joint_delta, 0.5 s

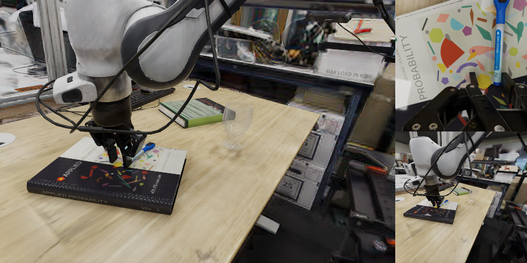R joints 7 56 16 -84 -34 133 -55, 666 194 43, 3 -20 -98, -100 -9 -2, 35. Camera 329 557 349, 36 -83 -42, -89 -44 11

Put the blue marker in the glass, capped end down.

R494482499465500505505501
